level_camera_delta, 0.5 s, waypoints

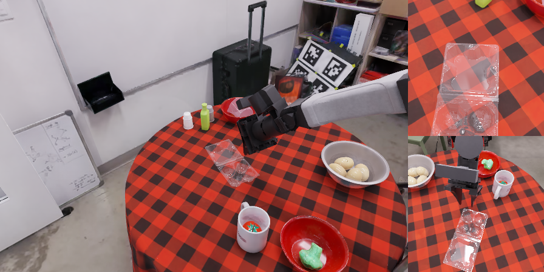R 120 557 611, -33 72 60, 89 3 46, 39. Camera 699, -3 63 78, 100 5 0

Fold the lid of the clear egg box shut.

R479527504504501498501
